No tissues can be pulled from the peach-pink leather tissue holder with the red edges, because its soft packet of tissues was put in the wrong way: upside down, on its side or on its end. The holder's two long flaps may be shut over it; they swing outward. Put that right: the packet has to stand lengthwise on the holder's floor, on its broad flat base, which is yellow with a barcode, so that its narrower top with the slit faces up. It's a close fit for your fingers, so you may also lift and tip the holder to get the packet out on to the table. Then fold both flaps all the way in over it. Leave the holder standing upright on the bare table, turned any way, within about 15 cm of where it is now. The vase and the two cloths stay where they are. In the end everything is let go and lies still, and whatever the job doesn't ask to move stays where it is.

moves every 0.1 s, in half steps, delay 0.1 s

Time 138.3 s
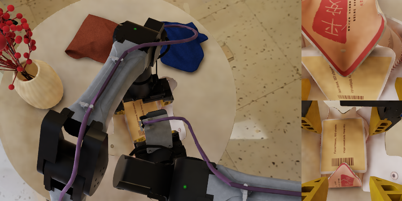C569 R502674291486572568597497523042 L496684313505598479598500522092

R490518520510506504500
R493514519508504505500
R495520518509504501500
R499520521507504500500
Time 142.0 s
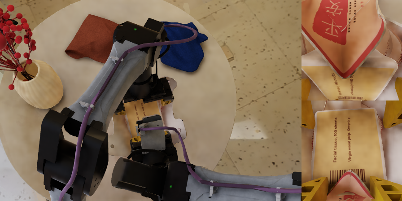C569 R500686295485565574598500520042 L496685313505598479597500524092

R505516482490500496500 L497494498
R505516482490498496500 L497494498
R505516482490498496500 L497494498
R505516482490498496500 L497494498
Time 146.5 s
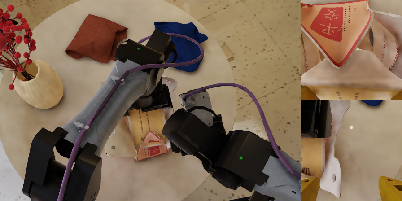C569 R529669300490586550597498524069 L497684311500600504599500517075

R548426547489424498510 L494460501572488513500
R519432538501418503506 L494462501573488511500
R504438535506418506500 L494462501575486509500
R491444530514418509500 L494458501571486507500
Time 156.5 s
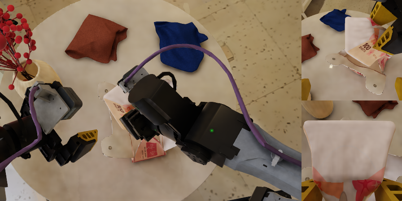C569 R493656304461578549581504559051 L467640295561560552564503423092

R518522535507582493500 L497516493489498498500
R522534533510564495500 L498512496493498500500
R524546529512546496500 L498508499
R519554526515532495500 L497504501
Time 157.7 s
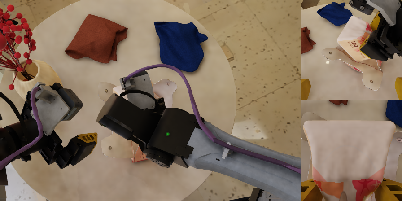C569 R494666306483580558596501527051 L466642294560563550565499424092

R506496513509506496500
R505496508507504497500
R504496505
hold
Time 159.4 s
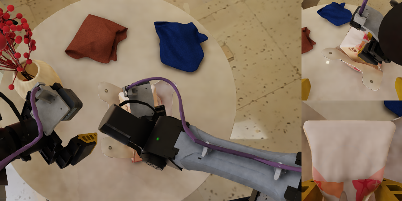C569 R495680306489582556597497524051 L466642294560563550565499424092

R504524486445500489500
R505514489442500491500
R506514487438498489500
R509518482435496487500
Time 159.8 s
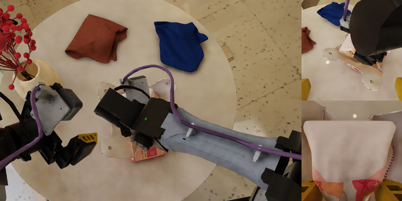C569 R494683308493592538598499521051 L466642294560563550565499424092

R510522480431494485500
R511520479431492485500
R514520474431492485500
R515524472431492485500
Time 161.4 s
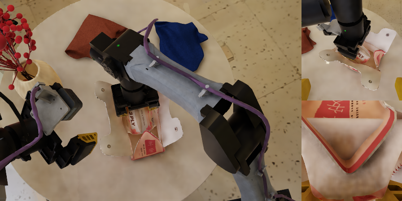C569 R492686311504599485597500523051 L466642294560563550565499424092

R519564474471498489500
R519564474471498489500
R518564476471498489500
R518566476473498490500
R516566475473498490500
R518566476473498490500
R519566474473498490500
R515532481477498492500
R510500485479498492500
R510492485479498492500
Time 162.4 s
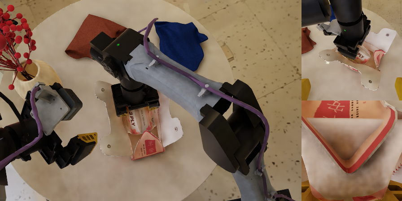C569 R492686311505599484597499523051 L466642294560563550565499424092

R512482484478498493500
R515486476477498495500
R518490471475498494500
R521494466473500495500
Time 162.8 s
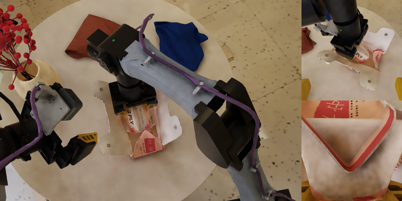C569 R491685312506598482597498524051 L466642294560563550565499424092

R524496463471500493500
R522502465473500495500
R521506466474500496500
R520506468474502496500
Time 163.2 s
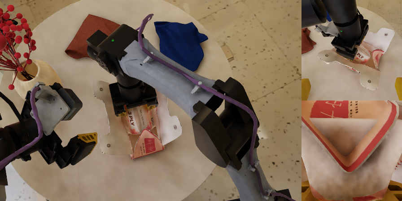C569 R492685311507598480597498525051 L466642294560563550565499424092

R520512468474502496500
R520518468474502496500
R520522468477502495500
R519522470477500495500
R519520470477500495500
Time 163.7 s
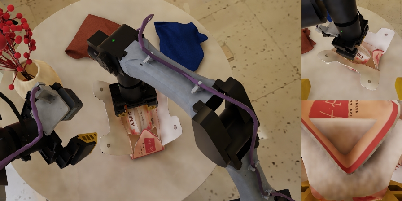C569 R492686311507598480597498525051 L466642294560563550565499424092

R519520470477500495500
R519520470477502495500
R519518470477502495500
R519518470477502495500
R519520470477500495500
R519520470477502495500
R517504473480502494500
R515490476483502497500
R513478480486502496500
R512466481488502497500
R513464475486502496500
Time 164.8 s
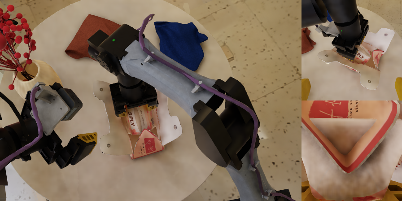C569 R492685311506598480597499525051 L466642294560563550565499424092

R519466467483500497500
R524474463481500493500
R524478466481502493500
R523478467483502494500
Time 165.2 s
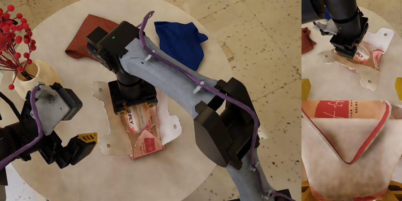C569 R491683311506598480597499525051 L466642294560563550565499424092

R520478468483502497500
R519478470483502497500
R521478471483502497500
R519478470484502495500
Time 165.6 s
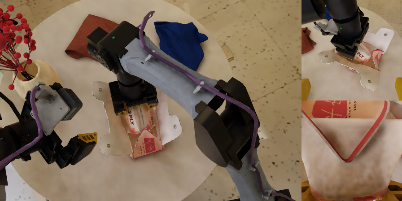C569 R492683310507597479597499525051 L466642294560563550565499424092

R514480474488500497500
R512482481491500499500
R506486490
R503488495
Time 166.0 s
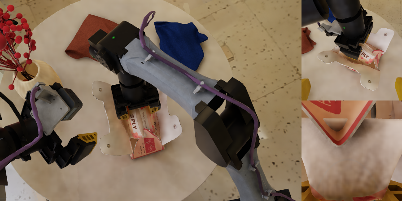C569 R494682307509596473597498524051 L466642294560563550565499424092

R503488499
R502490501
R502490501
R503494499
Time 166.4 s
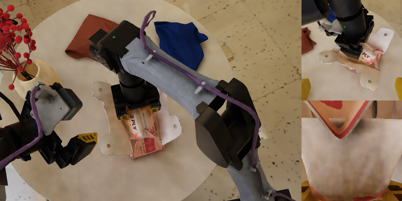C569 R493681307507596473597499525051 L466642294560563550565499424092

R504498500
R504502500
R504502500
R503502499
R503502499
R503502499
R503502499
R503502499
R503502499
R504502498
R503512499498500496500
R501522498
R500532500495498497500
R500542500493498496500
R499552502493498496500
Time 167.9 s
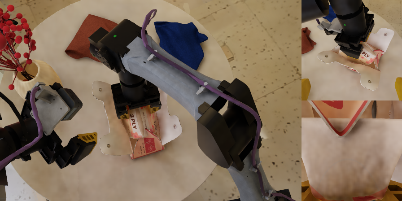C569 R494681307507596474597500525051 L466642294560563550565499424092

R498562503492498495500
R493568507492498495500
R490570512492498497500
R488562511494498498500
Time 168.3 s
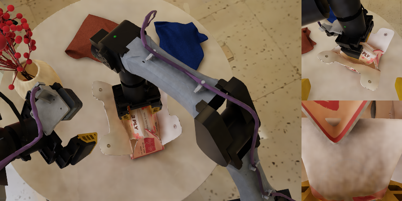C569 R494684307509595471597498526051 L466642294560563550565499424092

R487556518
R484554521
R483556523
R481556526
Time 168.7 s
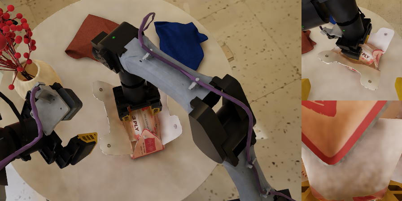C569 R495686307511594468596498526051 L466642294560563550565499424092

R479554529501500503500
R478556531
R479556529
R479552525
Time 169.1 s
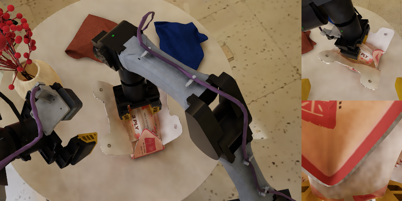C569 R494687309511594467597498526051 L466642294560563550565499424092

R479550522
R480550520
R480550520
R480550520
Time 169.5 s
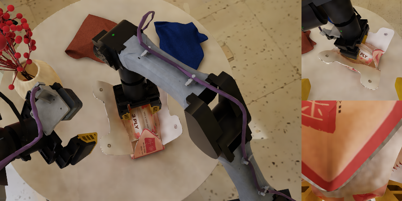C569 R494687309511594467597498526051 L466642294560563550565499424092

R481548519
R481546519
R482544517
R482544517
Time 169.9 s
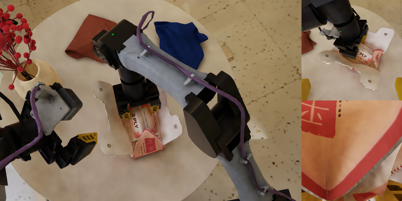C569 R494688309511594467597498526051 L466642294560563550565499424092

R483540515507498504509
R485534516510498504500
R485530516510498504514
R486526515511498505509
R486510515516500505506
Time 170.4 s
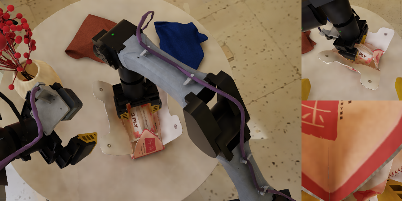C569 R494688310510594467597499526062 L466642294560563550565499424092

R489490514518500505500
R488470516523500508500
R487452518527500510500
R488418519535500513511
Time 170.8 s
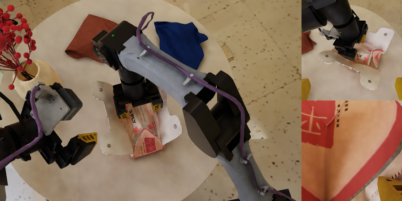C569 R494688311511595470596497526061 L466642294560563550565499424092

R494388517540500516511
R504370517544500516513
R515362514546500517508
R551374513542502512507 L525520513484474506500
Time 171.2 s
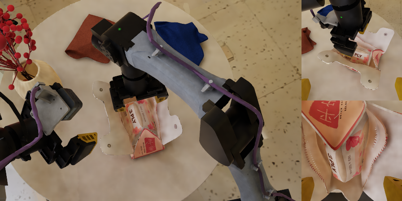C569 R495674313504599485597500526079 L466642294560563550565499424092

R583392515540502509500 L551538525468448513500
R615414516536502506500 L568556534454426520500
R638428526535502505500 L554570546446402525500
R638432536538500507506 L532578561444384528500
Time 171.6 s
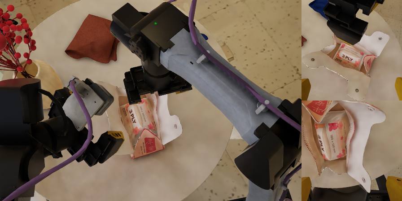C569 R511659313501600498597499523081 L482646295549575545575491434092

R631432540541496510506 L527572569448376533500
R625432541543492511506 L524562567456378536500
R624434543543492511500 L523556550458384537500
R624434543544490509500 L513558532462396538500
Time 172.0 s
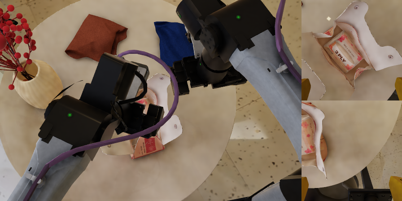C569 R535650316498599510598500519089 L494657305519592535597489478092

R624434540545488507500 L505562515463408536500
R576452534536486506500 L499566502466420535500
R528470527528484504500 L498562496466428535500
R489484524521484504500 L489544488476450530500
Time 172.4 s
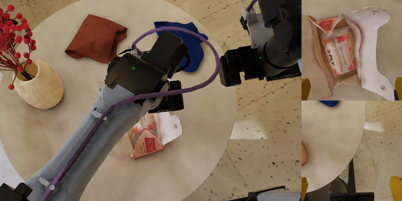C569 R554643318498598521598499518090 L501666311500598520598496517092

R481488526518488505500 L477528481486468526500
R482488524517492506500 L468512475492482523500
R482488524517494506500 L470506481495490523500
R483490523517494506500 L472506485498494522500
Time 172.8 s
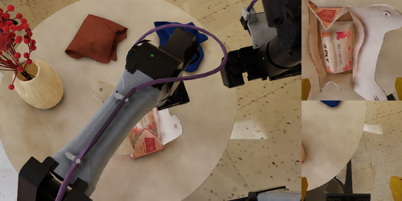C569 R553643319496597522598499522090 L502668311496599514596500528092

R487490520516496505500 L475506487498496522500
R493488515512498503500 L478506491500498519500
R495490511508500503500 L483506494499498513500
R498494506 L487506499499498509500
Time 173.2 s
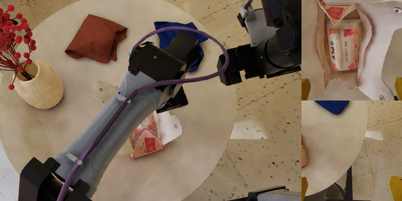C569 R552642321494596528597499524090 L500668309489598514595506530092

R499498502 L493506500498500506500
R500498500 L497506501
L500504500
hold
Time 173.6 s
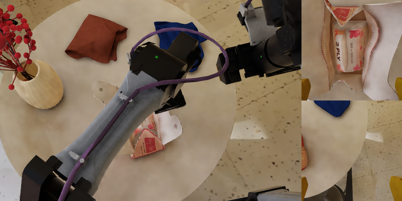C569 R551642321494596528597499524090 L498669309486598513595510531092

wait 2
R531498508 L521512504496500510500
R559498516 L541524507493500522500
R574498521 L551532509492500528500
R585498526 L531542500493498522500
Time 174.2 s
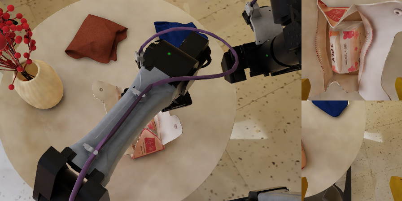C569 R558641322494595529598500522090 L505673311480597511595516528092

R582502528 L502542494496494514500
R576508529496492500500 L487536494497494508500
R551512520494492498500 L482544495500494504500
R522512509493492500500 L483552501
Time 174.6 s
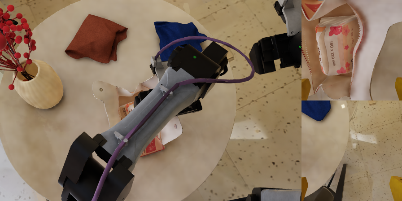C569 R570640326495595531598499521090 L506679309473596508593524527092

R505510503494494501500 L473536502
R504508500494496501500 L467510503508496495500
R506510502494498501500 L458478507511496490500
R506510502494500501500 L452452505514498485500
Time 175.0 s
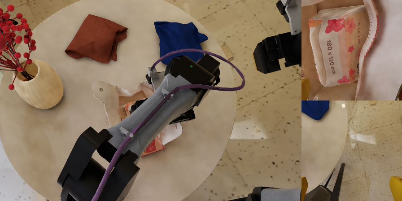C569 R570640327494595531597498524090 L502687306470595504592528528092

R506510502494500501500 L448444503517500477500
R504508500 L451452499517502473500
R504504498 L453470496517502466500
R502500497 L459486498516502460500
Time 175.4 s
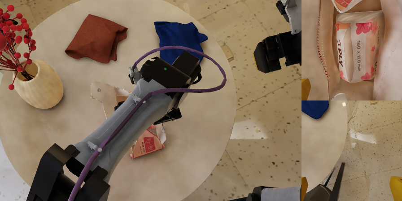C569 R571642327493595529597499525090 L493680305478597510593518531092

R500500496 L476484501514502464500
R500500496 L493478507513504468500
L509458513515506462500
L511442509517506454500
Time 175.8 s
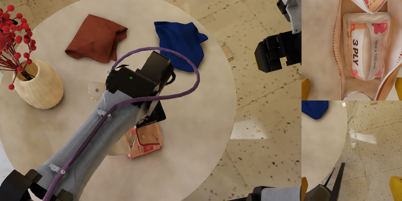C569 R571641327493595529597499524090 L489678304490599513595505532092

L492444505521504445500
L477456499522504438500
L471472498525506435500
L475478503527510434500
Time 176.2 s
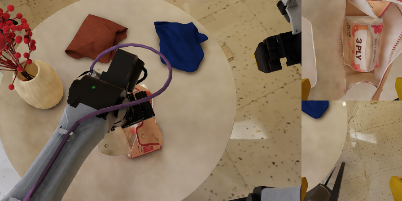C569 R571641327493595529597499524090 L481673302511598519592483536092

L492488509530512438500
L504496512531514444500
L526510519527516458500
L538520526525516471500
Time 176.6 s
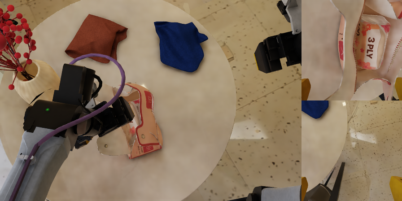C569 R571641327493595529597499524090 L476677299531592523585462537092

L553506536525514480500
L560494540522510483500
L568476538515508491500
L568466538511504498500
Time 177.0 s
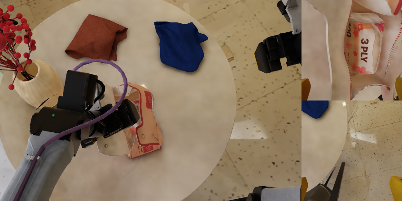C569 R571641327493595529597499524090 L482680301536590525586458530092

L547462537511500498500
L541464536509498508500
L533478526501496517500
L535484522498498522500
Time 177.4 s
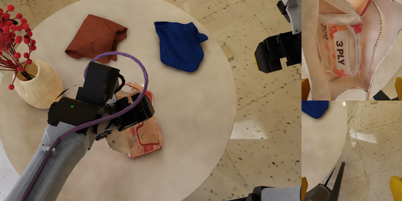C569 R571641327493595529597499524090 L490676305532592525588462528092

L525486516499496516500
L508496510497494524493
L500502507495496530493
L500504507495496527500
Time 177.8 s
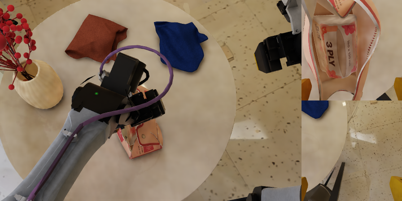C569 R571641327493595529597499524090 L493677306519596521593476529086

L500506504495498530492
L496506502494496532492
L498506503494498532495
L498502503498496522492
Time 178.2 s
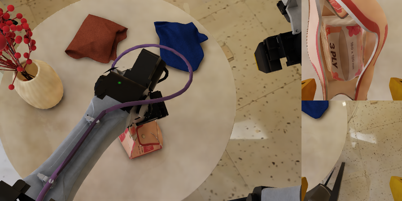C569 R571641327493595529597499524090 L494679307503599516595493529078

L493498503500496512492
L493494503501496506489
L497492505502498504492
L501494506502498501483
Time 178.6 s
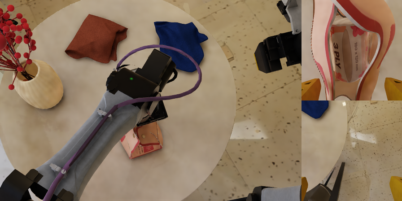C569 R571641327493595529597499524090 L493679306496599515595499530064

L503498507503498499486
L506500506503498499480
L508502505501500498486
L510502506502500497492
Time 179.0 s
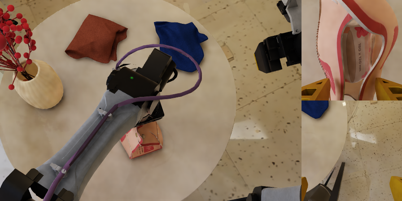C569 R571641327493595529597499524090 L493679306495599515595501530040

L508504505
L508502505
L508502505
L508504505
L507502504
L507502504
L505504503
L505502503
L505504503
L505504503
L505502503
L505502503
L505502503
L505502503
L503502502
L503502502
L503500502501500498520
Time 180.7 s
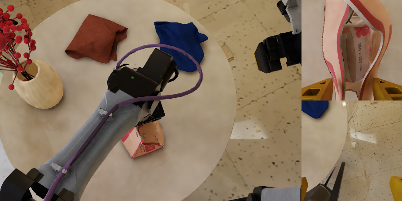C569 R571641327493595529597499524090 L493679306494599515595501530040

L503496502501500498520
L502474501500500500526
L496446495501502503516
L494408494502502504518
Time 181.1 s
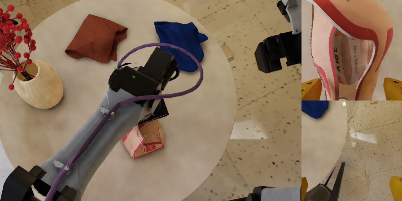C569 R571641327493595529597499524090 L495678309498598518595497532073

L486382484501502506510
L478368472496502510514
L470368465494502513510
L465412459490502515505
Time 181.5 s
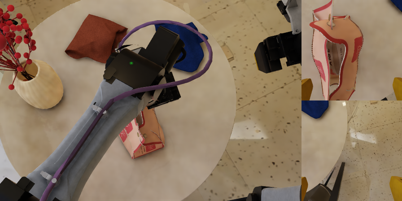C569 R571641327493595529597499524090 L498658313502597526595489531091

L462462455485500519500
L458498454483500520500
L464500463485500519500
L466494471490502515500
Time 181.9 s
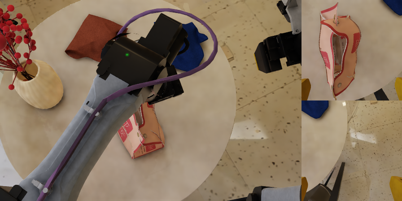C569 R571641327493595529597499524090 L498654311501597523595492531091

L469492474493502515500
L473490478495502511500
L479490484496502510500
L486488489
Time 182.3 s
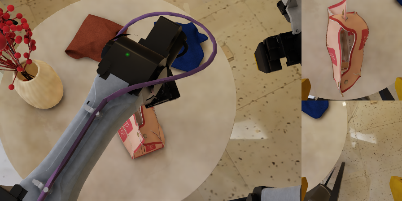C569 R571641327493595529597499524090 L495655308496598519595498532091

L492488495
L497492498
L498494499
L500494500
